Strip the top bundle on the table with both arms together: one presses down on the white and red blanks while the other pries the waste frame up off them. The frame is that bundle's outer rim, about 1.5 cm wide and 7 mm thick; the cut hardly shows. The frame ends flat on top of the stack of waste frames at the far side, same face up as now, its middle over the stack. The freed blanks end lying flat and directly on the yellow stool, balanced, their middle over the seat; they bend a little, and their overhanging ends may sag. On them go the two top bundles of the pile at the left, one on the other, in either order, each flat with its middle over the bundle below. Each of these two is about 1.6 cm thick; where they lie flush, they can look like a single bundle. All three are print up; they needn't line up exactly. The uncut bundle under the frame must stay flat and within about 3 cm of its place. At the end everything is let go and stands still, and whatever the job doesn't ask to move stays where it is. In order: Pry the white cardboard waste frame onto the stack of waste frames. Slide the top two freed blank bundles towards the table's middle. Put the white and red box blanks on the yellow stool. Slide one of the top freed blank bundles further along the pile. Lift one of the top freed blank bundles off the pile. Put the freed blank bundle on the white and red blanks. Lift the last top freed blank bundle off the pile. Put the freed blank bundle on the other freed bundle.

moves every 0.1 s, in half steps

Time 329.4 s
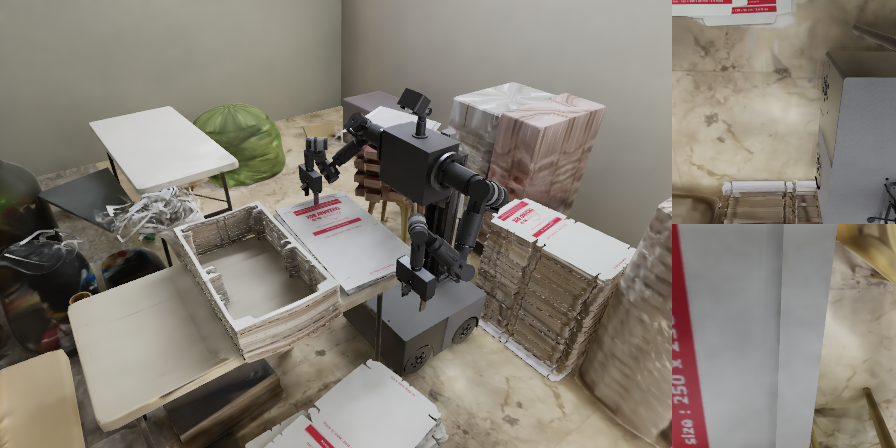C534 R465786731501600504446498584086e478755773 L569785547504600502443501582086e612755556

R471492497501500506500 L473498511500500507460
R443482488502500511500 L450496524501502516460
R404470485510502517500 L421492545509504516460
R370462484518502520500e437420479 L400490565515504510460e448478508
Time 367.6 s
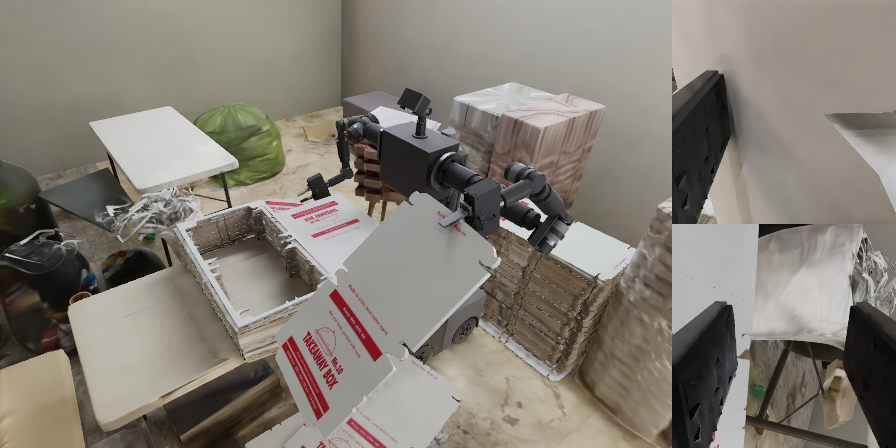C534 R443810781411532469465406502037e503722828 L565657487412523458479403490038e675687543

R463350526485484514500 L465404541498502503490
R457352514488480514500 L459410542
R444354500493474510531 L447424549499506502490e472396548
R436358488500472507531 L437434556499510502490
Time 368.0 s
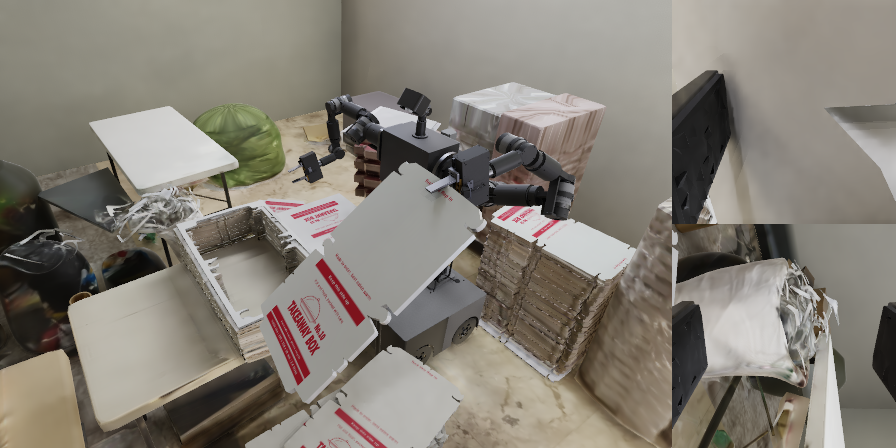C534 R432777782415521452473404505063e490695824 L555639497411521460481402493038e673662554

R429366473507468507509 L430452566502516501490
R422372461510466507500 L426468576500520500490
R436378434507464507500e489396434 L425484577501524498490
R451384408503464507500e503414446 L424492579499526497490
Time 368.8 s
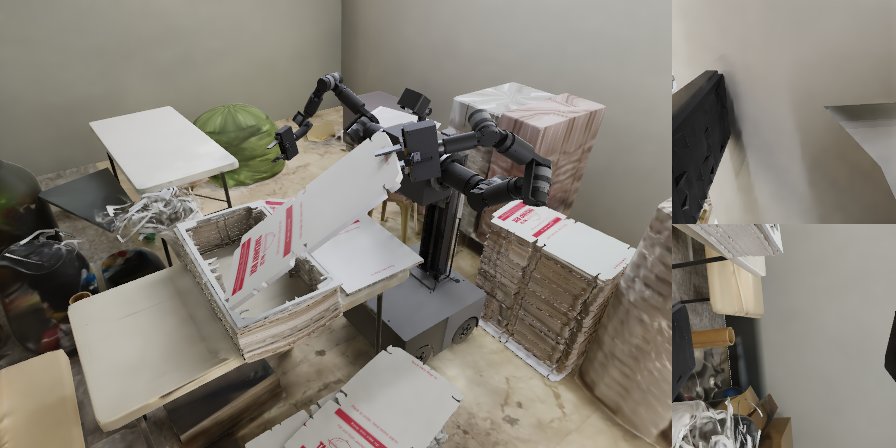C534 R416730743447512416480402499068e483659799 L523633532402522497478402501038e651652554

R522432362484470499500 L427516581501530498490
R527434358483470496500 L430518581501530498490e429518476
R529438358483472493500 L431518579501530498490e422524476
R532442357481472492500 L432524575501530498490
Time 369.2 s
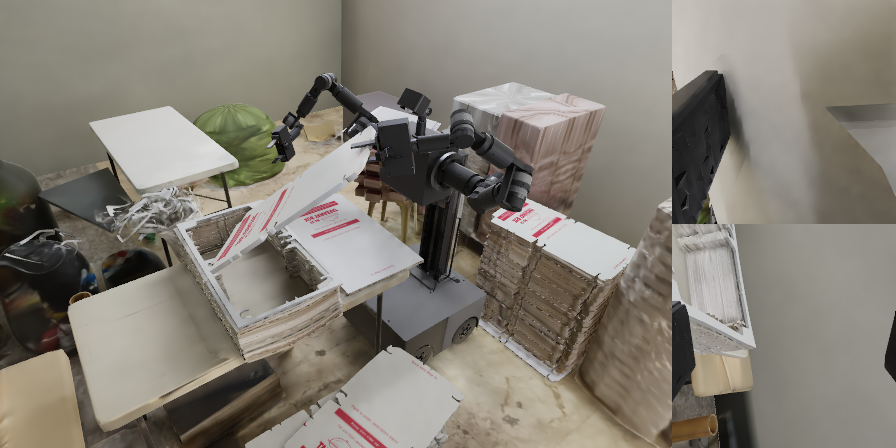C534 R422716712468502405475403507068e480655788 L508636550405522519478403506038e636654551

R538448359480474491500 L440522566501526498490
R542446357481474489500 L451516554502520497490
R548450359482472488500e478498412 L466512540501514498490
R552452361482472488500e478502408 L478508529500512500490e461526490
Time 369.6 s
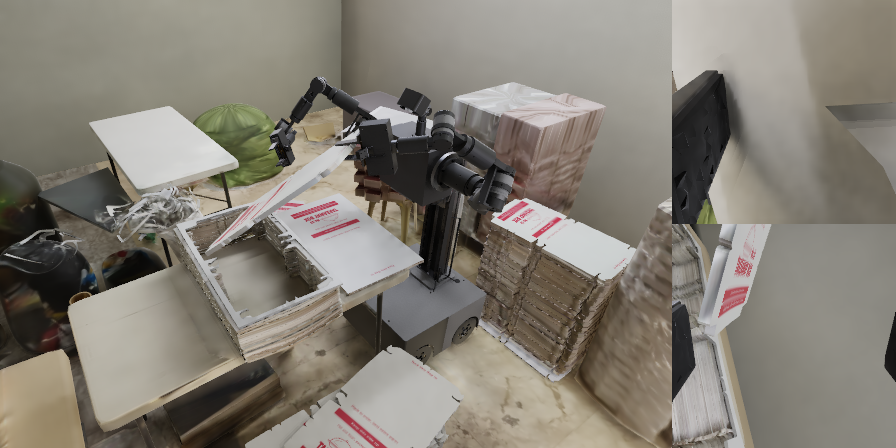C534 R431704681487489401465408515068e474655771 L499639561409524533478403509038e625655551

R561458362483474486500 L491504513500506500490e474528485
R567458364483476486500 L497504501
R578464369481476485500
R587468373482478483500
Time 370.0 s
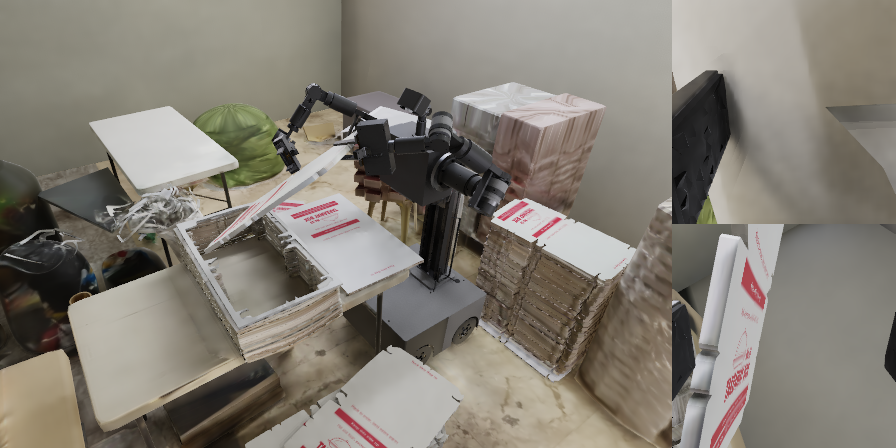C534 R447694652503476403452415520068e472657754 L498639562409524534478403510038e621659550

R594476387484482481500 Le494514491
R599484401484484481500 Le492516490
R581494432487490487500
R560498459493494493500e510510454
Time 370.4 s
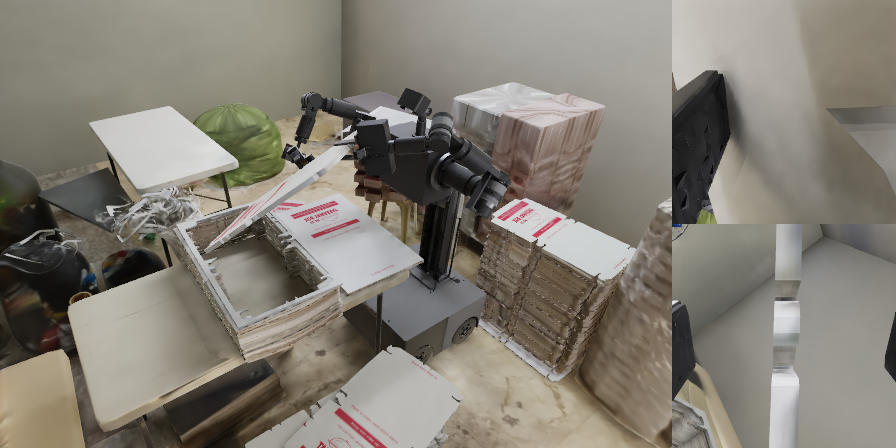C534 R466691633510465407440423523068e472661740 L498639562409524534478403509038e621660549

R530500482e511502474
R508502496
hold
hold
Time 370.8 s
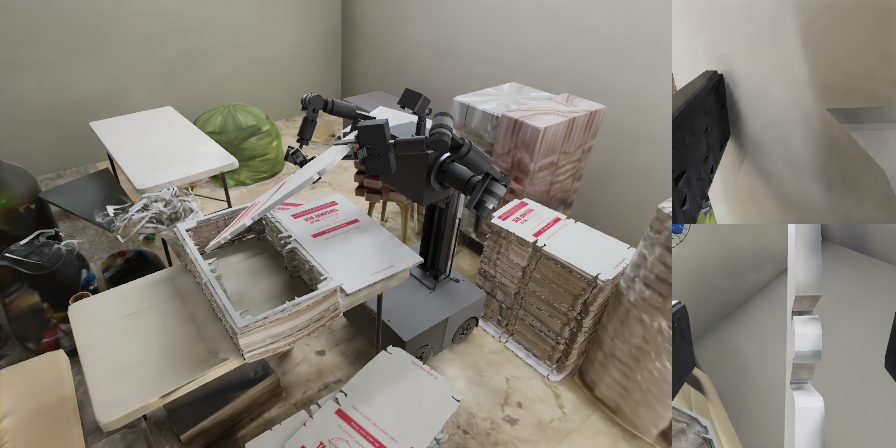C534 R469691632511464407439424522068e474661737 L498639562409523534478403509038e621660549

hold
hold
R497492486507508497500
R492486473513516495500
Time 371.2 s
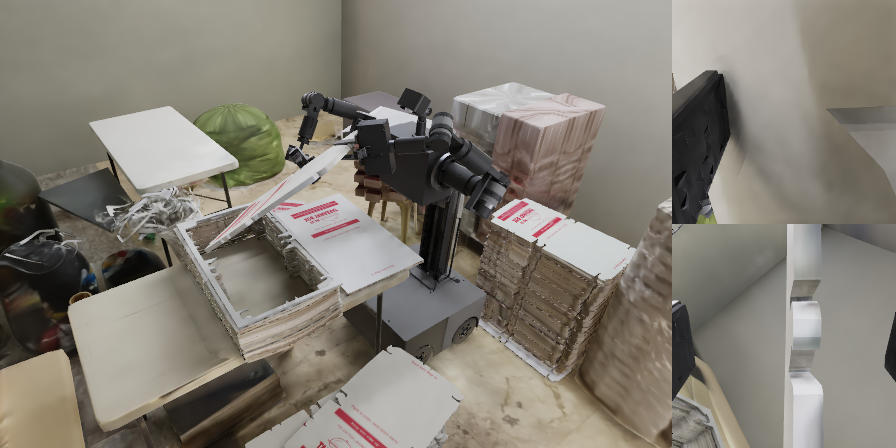C534 R467691630505468405439424523068e475659737 L498639562409523534478403509038e620660549

R491482460516520494500
R488480450516522494500
R487480440516520494500
R488480433513516495500
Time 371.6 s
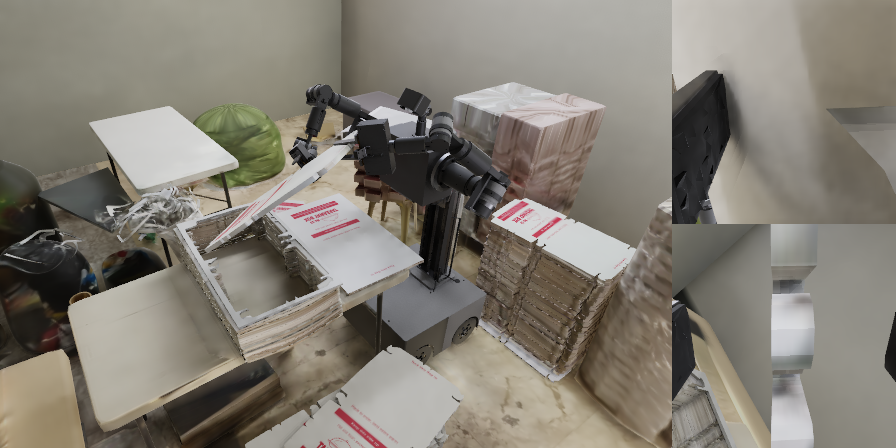C534 R464687618489480403439424523068e483651735 L498639562409523534478403509038e620660549

R490482437508510496500
R492486441505506496500
R492492451
R496494463
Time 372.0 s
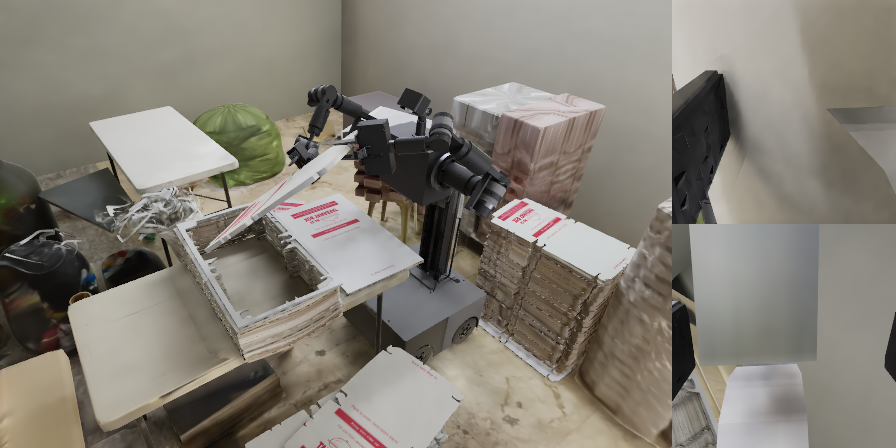C534 R462683607485482403439424523068e488650730 L498639562409523534478403509038e620660549

R498498482500502500460
R501502496500502500460
R500502500500500500460
R500500500500500500468
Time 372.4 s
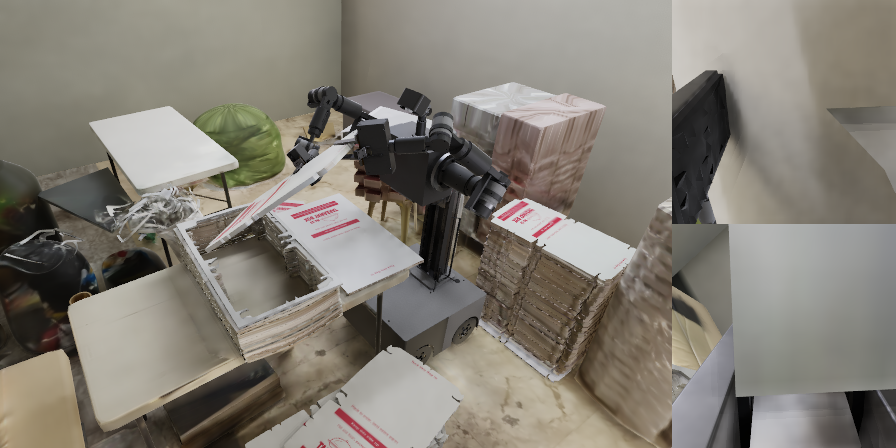C534 R462684605484483403439424523014e488650728 L498639562409523534478403508038e621661548

R498498499500500500486
R500500500500500500487
R500500500500500500487
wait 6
R494504501503500507490 L505518496501500503490
R489508502505500513490 L510536492
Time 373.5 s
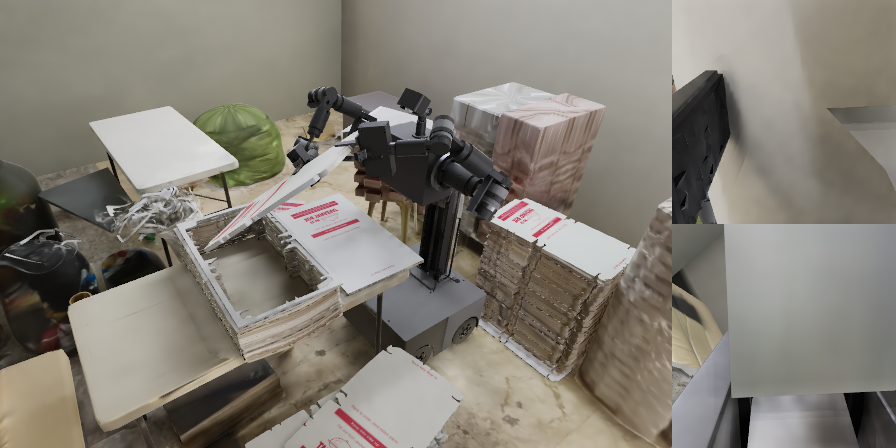C534 R462685605485484402440423521014e488651728 L499641562409522534480402508038e623663546

R487510501508500517490 L514552490501500506490
R486510503509500523490 L517560490501500506490
R483512503508500527490 L516572487501500506490
R481512504509500530490 L512578486502500508464
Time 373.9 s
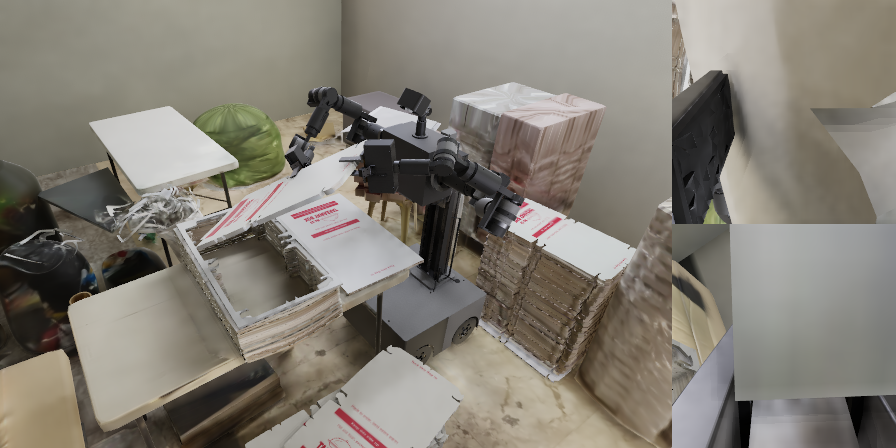C534 R459689605488489401452414516014e489651727 L502654560408516535485401506034e632673539

R479512503510500531490 L509586487501500506466
R479514503510502531490 L508590488501500506468
R479514503509502533490 L502594489502500508470
R479512503510500531490 L498596492501500506472
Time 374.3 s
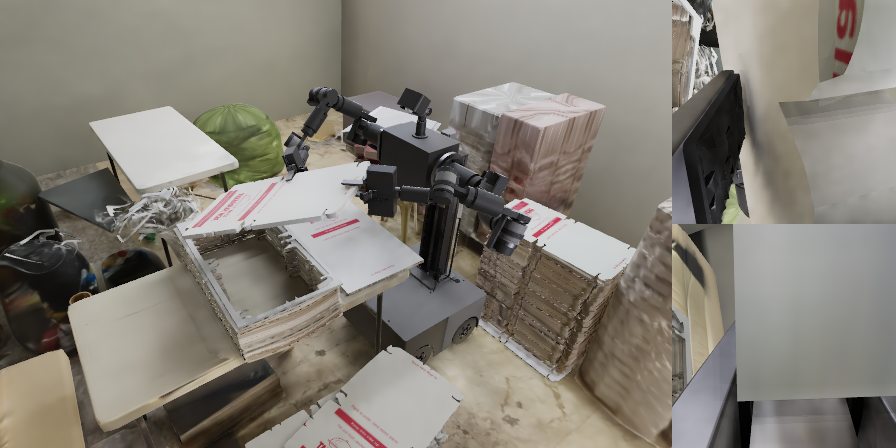C534 R454693606489495401471405508014e489652726 L503672558407509535492400503026e638686534

R479512503510500531490 L495596497501500506474
R482510502509500530490 L491592499501500506476
R482508502507500529490 L488588499502500504477
R484508501506500526490 L487580501501500506479
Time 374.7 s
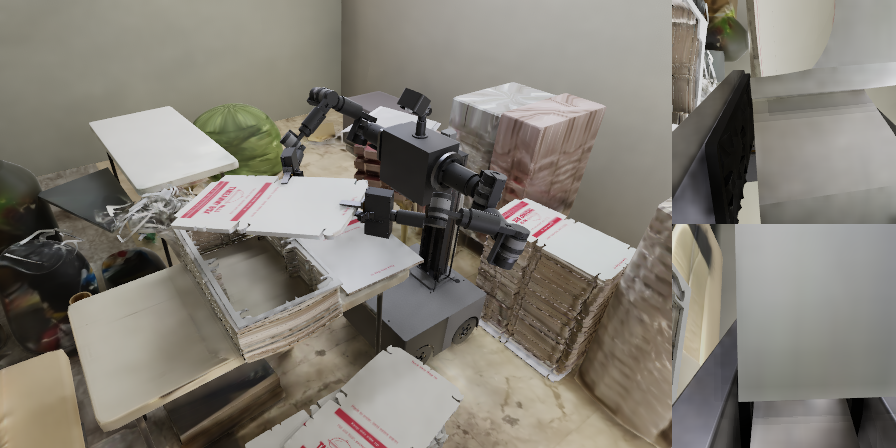C534 R449697607490500401489401501014e489653725 L501689558406503535498400501020e639699532

R487506501506500523490 L488572504501502503481e489566498
R490504500505498521490 L487566505501502503482e487562501
R497498501503498514490 L492546504500502500540
R501494498501500506490 L499522504498500499540
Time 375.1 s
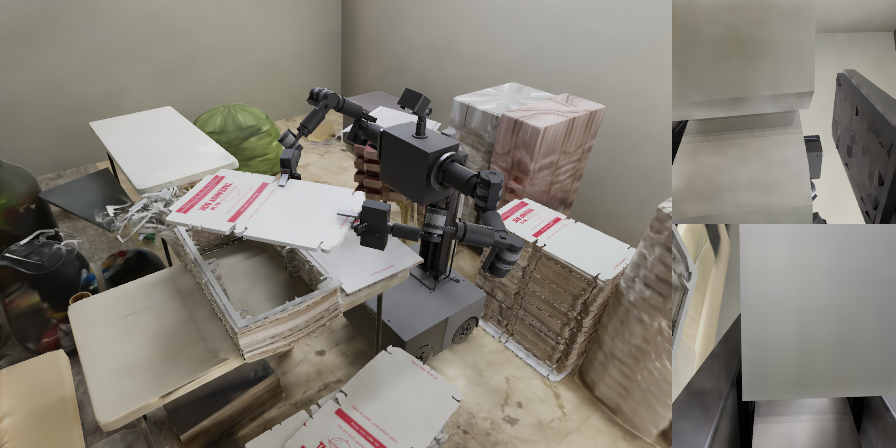C534 R447699607490503401498400497015e489653724 L499697557406499534502400501045e638709532

R503492499 L501518506499500497531
R503490499 L501524506501502496508
R501488498 L514526500e511528502
R501488498 L527528496e522532503
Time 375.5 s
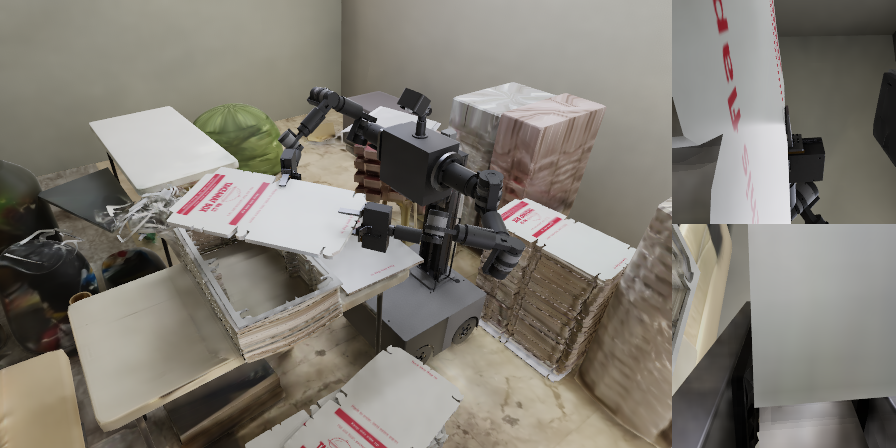C534 R447699607490504401499400497016e490653724 L501700556406499534501400501064e640711533

R501494498 L551528486
L572520479
L577514475
L576512477
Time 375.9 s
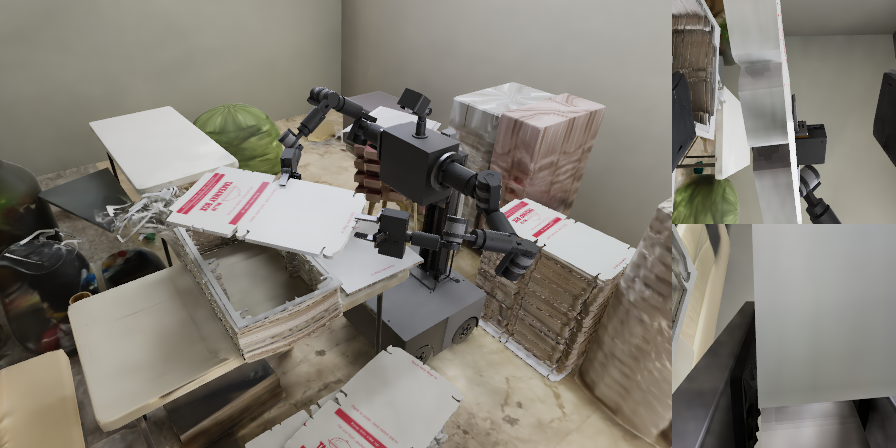C534 R447698607490503401499400497017e490653724 L516701550406499534501400501064e652715534

L544510489
L510510500
L501510506
L500510507
L500510507
L501510506
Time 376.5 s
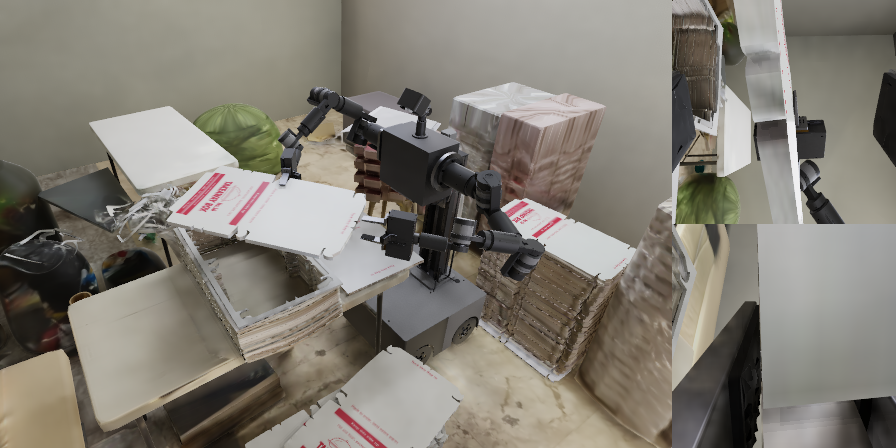C534 R447698607490503401500400497017e490653724 L519702549406500534501400501064e656715535

L502506504
L501504503
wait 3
R488506521 L512524486499496497500
R476514539499502502490 L523548470498490492500
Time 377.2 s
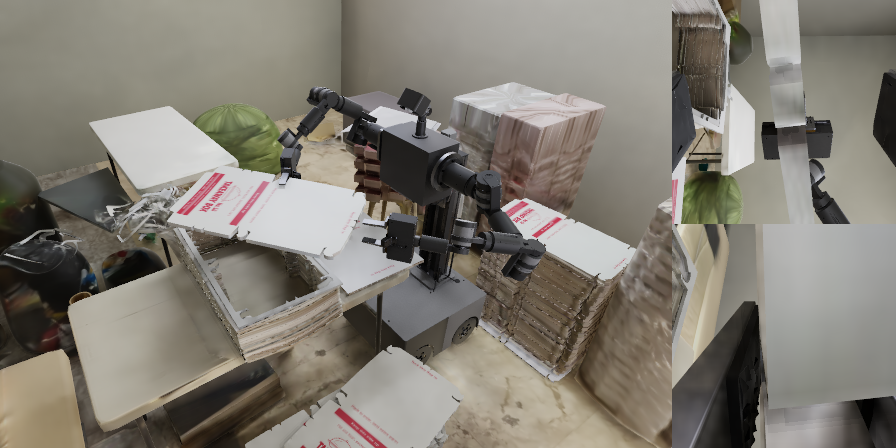C534 R446699610490503401500400497018e488653726 L521706548405502533498400501064e659715536

R459522567499506502490 L539582447498480482500
R448528590500510500490 L553606430499474477500
R439528611499512497490 L559618424499474477500
R434528625498512499490 L560622427499472477500
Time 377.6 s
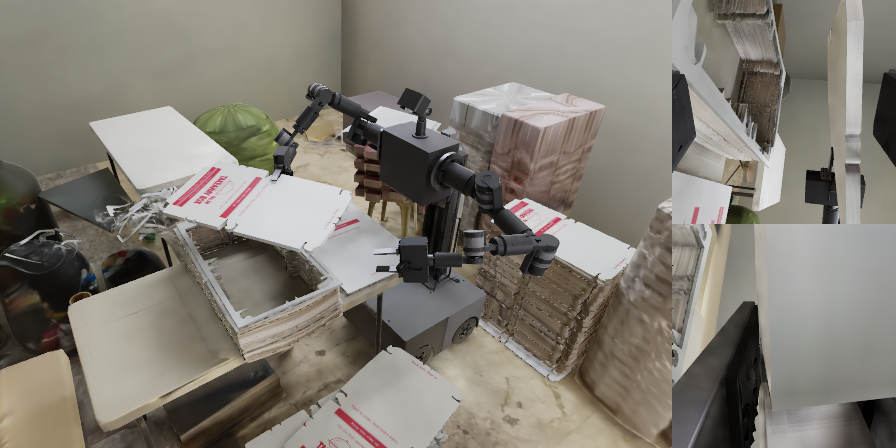C534 R434705631483502402499400498018e482652736 L532729533403518514482402501064e671713540

R435522630497514501490 L562624431500472476511
R438520632500514500490 L564626432500472476511
R443514636500516500490 L564626435501472477500
R447510638500516500490 L565626440503472478500
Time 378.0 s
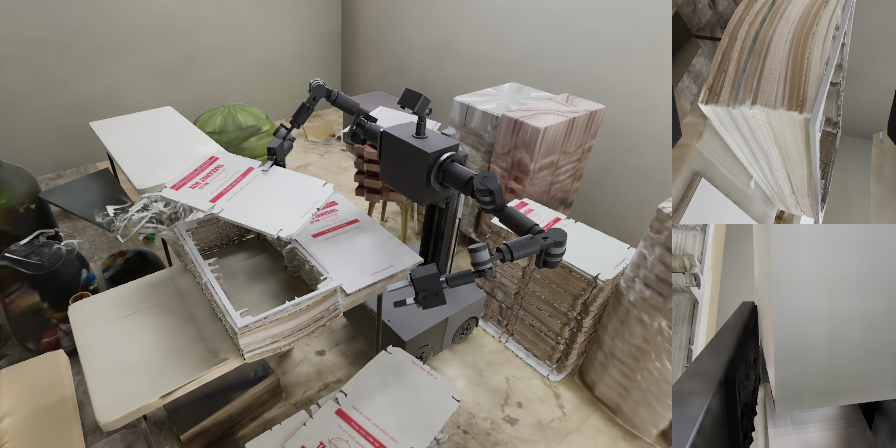C534 R421709660472502404499400498019e478652752 L545756519407535494465406494074e678710544

R451504639500516500490 L567628449502472479500
R454500641500518500490 L566630453501472481500
R456496642500520500490 L569634467501474484500
R461492643499520502490e518492573 L568634481500476486500
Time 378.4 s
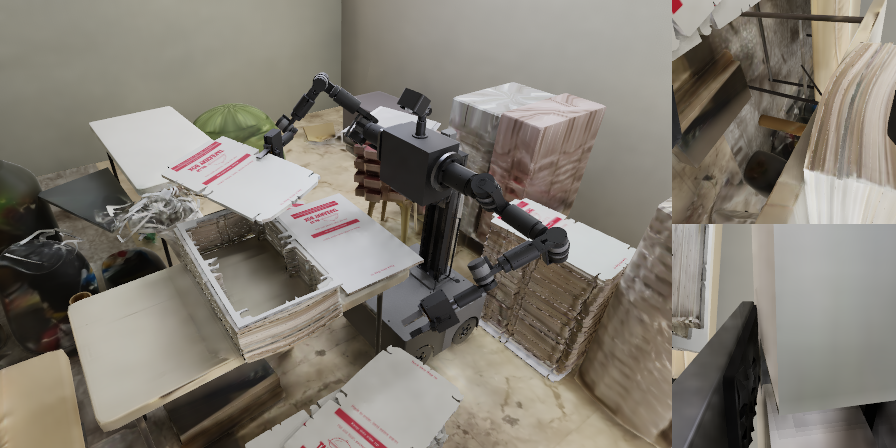C534 R411710691458503409499400497019e479650770 L560785510415547475455412485074e678711544

R466490642500520500490e523494569 L570640497499476487500
R469490641500520500490 L569638509498478489500
R474496644498520499490 L570638519500476490500
R477504647500522500490 L567636526500476493500
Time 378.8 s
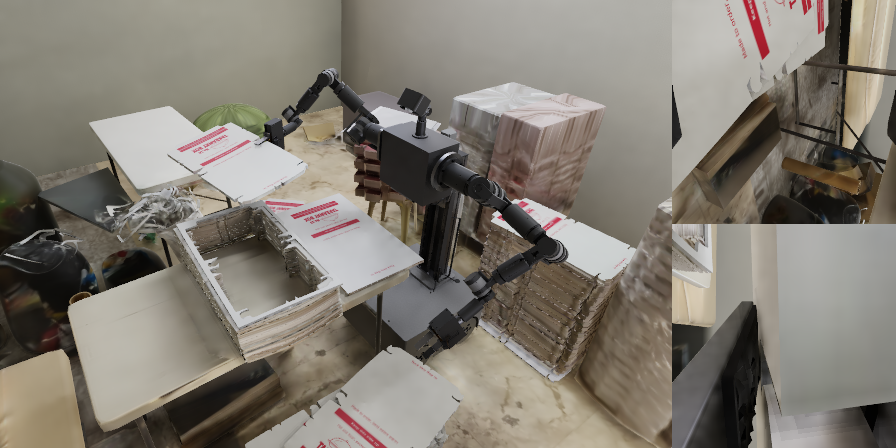C534 R404708724444503417498400498019e484650785 L574814511425552460453415477074e673721544

R484514644501524498490 L563632543501476498500e446576497
R489522643501526498490 L558628557499476502500e438590506
R498532641500526500490 L553612571497476505500
R503542640500526500490 L558606588499478504500
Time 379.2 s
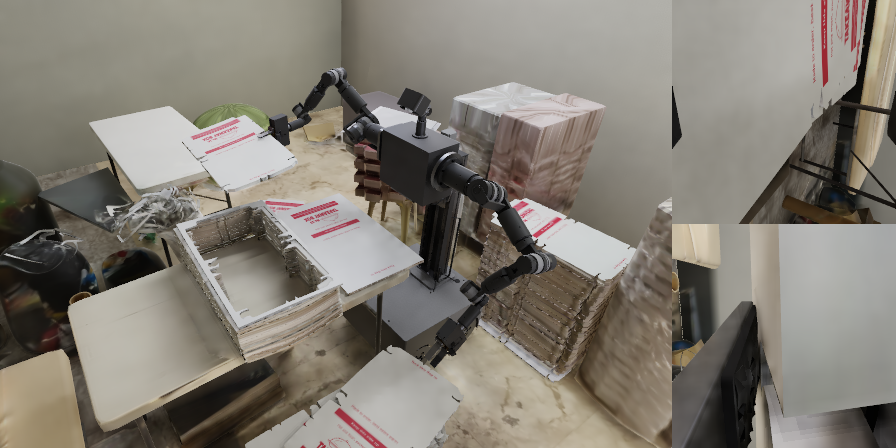C534 R402715756429504430497400497019e489653798 L587840524433551446460414469074e663741548

R513556633499528497490 L559598598499482504500
R521564628499528497490 L559588598498482503500
R530576620501528498490 L542564580499486502500
R537586613499530497490 L528542558499492502500
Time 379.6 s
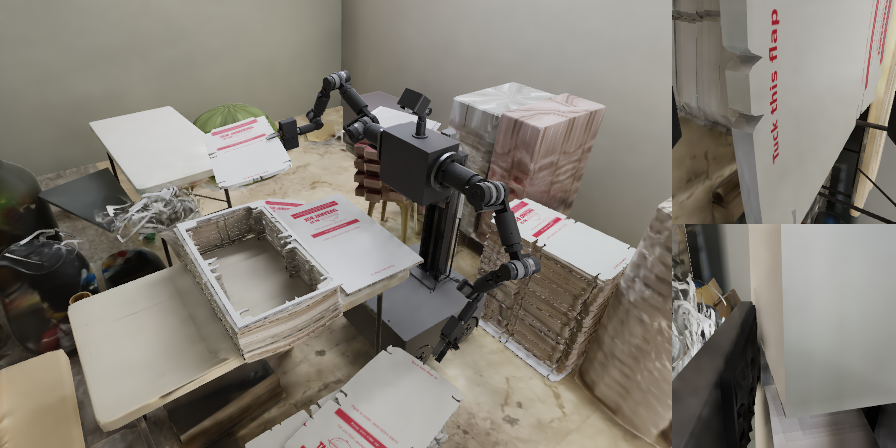C534 R408730784415505447495400498020e490663809 L598857541439548438466413466074e657759561

R539596602499530497490 L514520529
R539604595501530496490 L506504509
R541614579501530496490
R541622567498530496490 Le491500496
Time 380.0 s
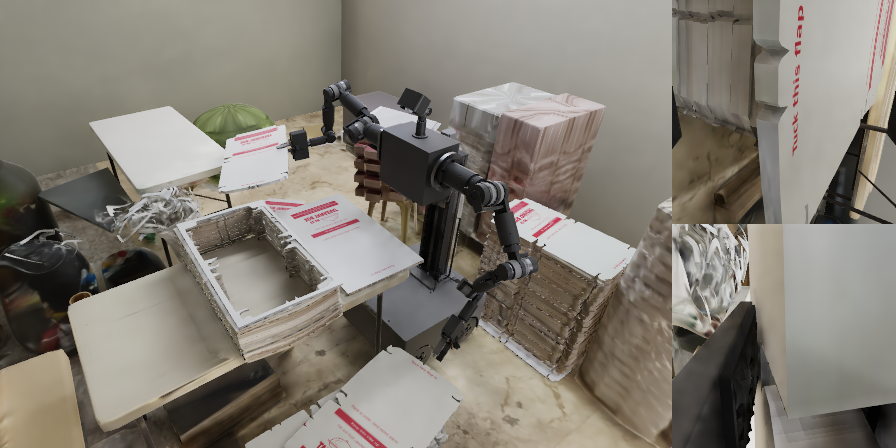C534 R416753803405508468492400498020e490681820 L599859544439548437466412465074e657761564

R540632544498528496490 Le491500496
R537638528499528497490
R535642505497526498490
R533644487497526498490
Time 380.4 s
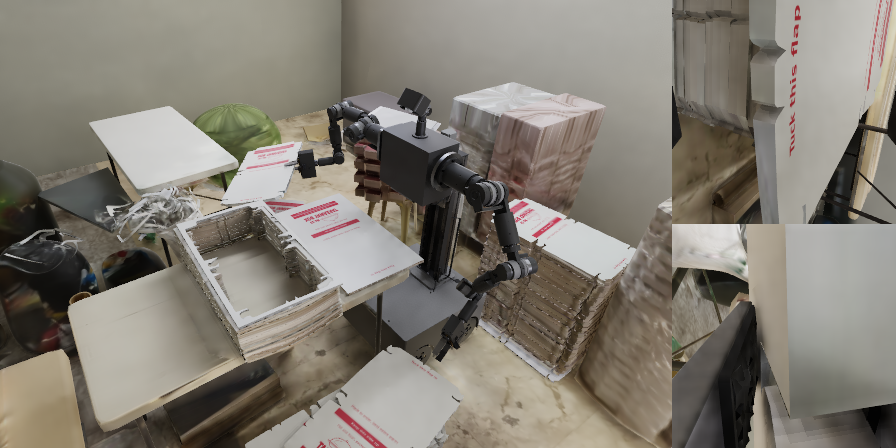C534 R424784809401509489491400500020e495710826 L599859544439548437467412465074e656761564

R533642469497522498490
R534638460497520498490
R540632445498516496490
R544624436498514496490
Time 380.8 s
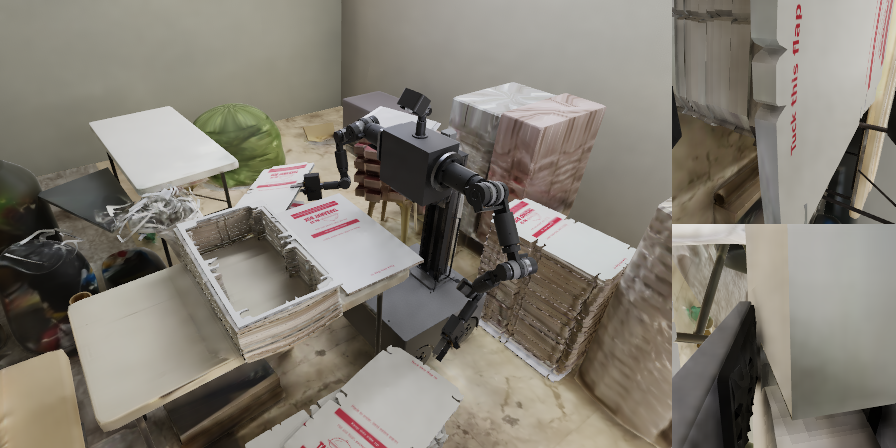C534 R432814800401512504488401502021e503741820 L599859544439548437466412466074e656761564

R555598412496504495490
R562572395496496495490
R555554402498492496490e516560445
R544542418498492496490e510544454
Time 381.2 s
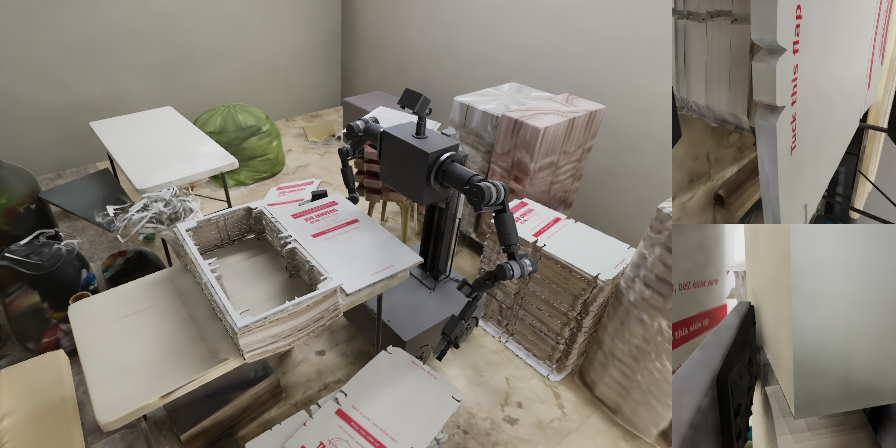C534 R444829780401516502484401504021e509757808 L599859544439548437466412466074e656761564

R527532446498494499490
R517530468500494500490
R510528482
R505526489
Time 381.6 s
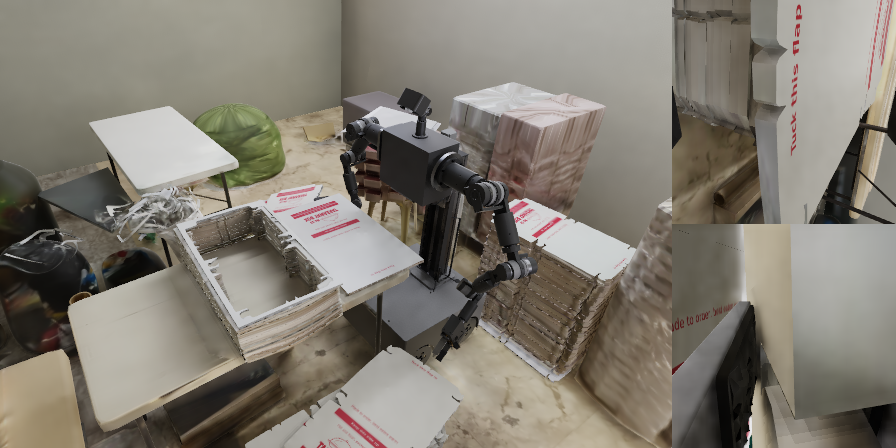C534 R447836775401516500484401503021e511763802 L599859544439548437466412466074e656761564

R503514492
R502502494
R503498495
R502498497
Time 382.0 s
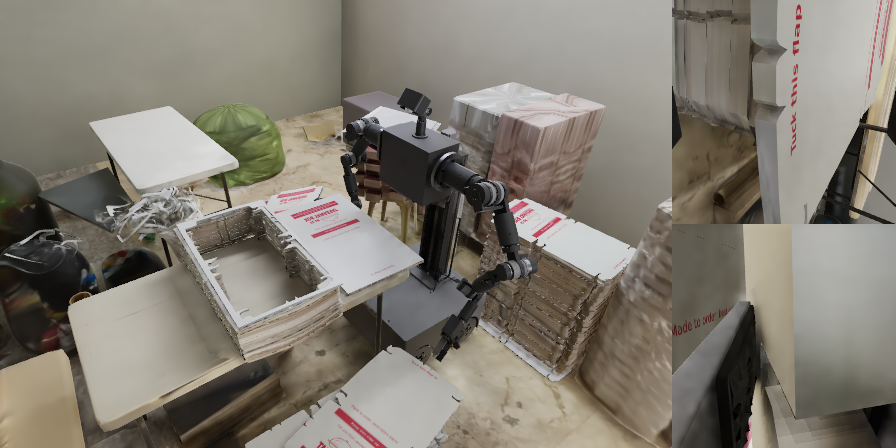C534 R447837774401516500484401503021e512764800 L599859544439548437466412466074e656761564

R501500496
hold
hold
hold
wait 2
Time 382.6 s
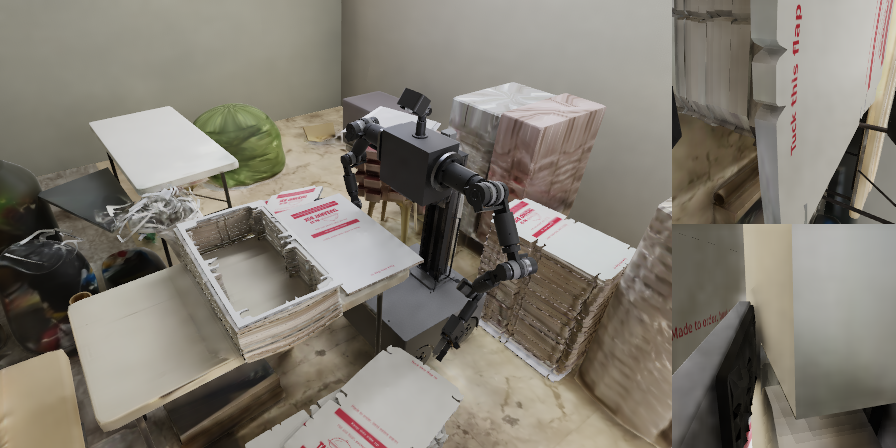C534 R447837774401516499484401503021e512764800 L599859544439548437466412466074e655761564

R506524499499500494526 L485508487
R508548498501500488526 L471516475
R511564495500500483512 L464520471500498500500
R511568495500500483500 L462522471
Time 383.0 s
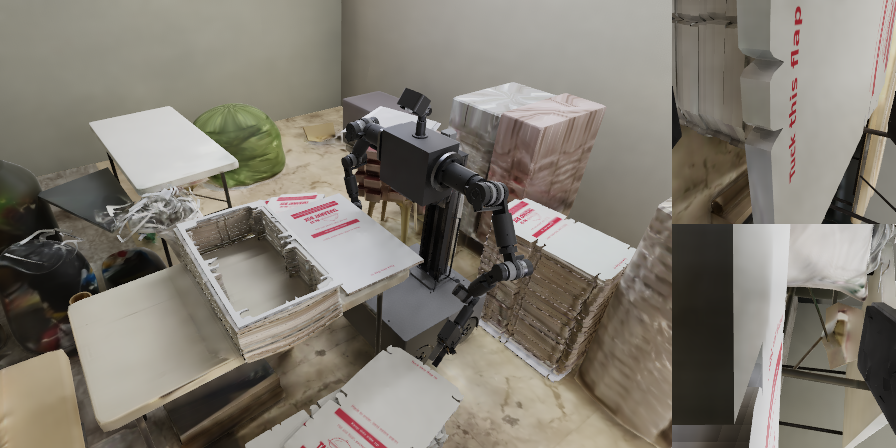C534 R448846773403523499477403501048e513766797 L593862538440548437466412465074e651763564

R508572498500500483519 L462520471500498500500
R507572497500500483519 L463520470
R505560496499502484500 L460522470500498500500
R505548496498502489500 L460520470
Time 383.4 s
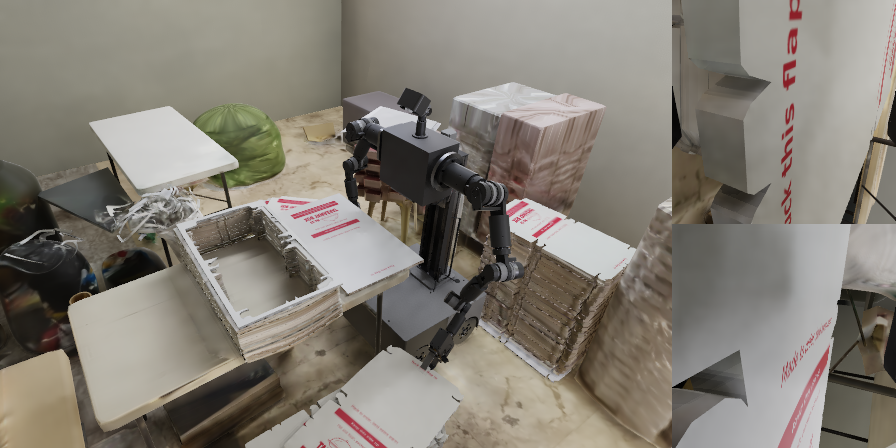C534 R448859773406533500467406499067e515769793 L585867531441548436467412465074e645765566

R504542498498500489500 L463518472
R504536498498500489500 L466518475500498500500
R529522500497502493500 L472514481
R553510500 L479512485
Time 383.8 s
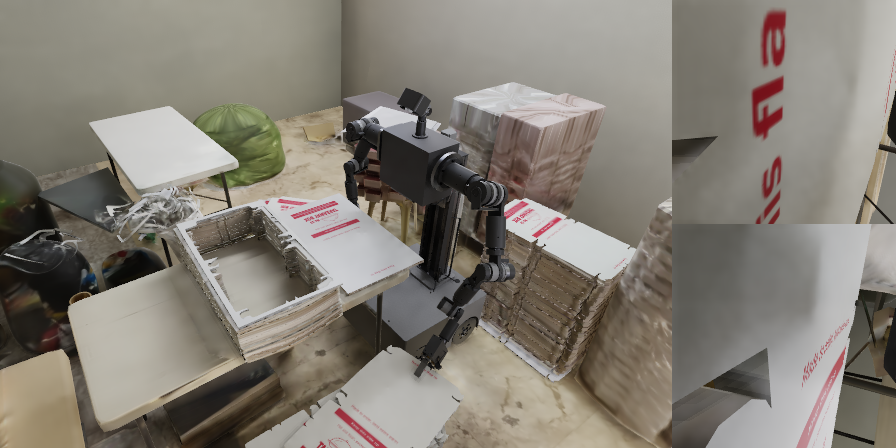C534 R450863774407536500464407498067e517770791 L579870526441548435467412465074e639767569

R569508499 L488506492500500500460
R576506499 L496502499500500500460
R570508500 L499500502500500500460
R560508500 L499500502500500500460
